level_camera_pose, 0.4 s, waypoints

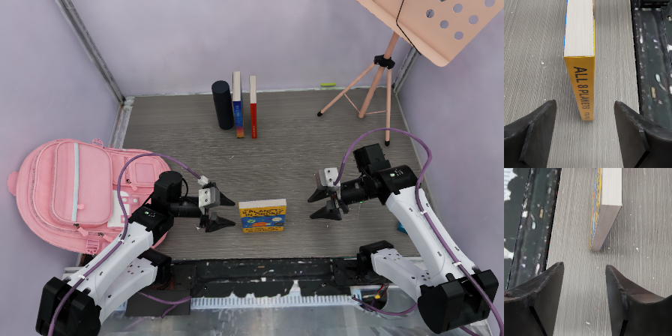R 134 761 323, -89 45 -6, -10 -5 99, 42. L -88 809 330, 96 28 7, 7 1 -100, 52. Camera 964, -3 86 51, 100 4 0
R534690331411545494490495599042 L478702332596528507507501400052

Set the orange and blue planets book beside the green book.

R535689330411546494493498600043 L477701332596527507507500400052
